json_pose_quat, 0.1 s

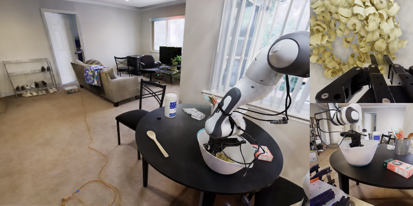R 458 -6 54, -1 1 -100, 18 98 0, 16. Camera -98 523 706, 87 -26 -41, -29 -96 1
{"arm": {"position": [0.458, -0.006, 0.054], "rotation": [0.006, -0.089, -0.996, -0.002], "gripper": 0.016}}

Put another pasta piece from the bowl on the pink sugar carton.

{"arm": {"position": [0.453, -0.019, 0.116], "rotation": [0.003, -0.088, -0.996, -0.001]}}
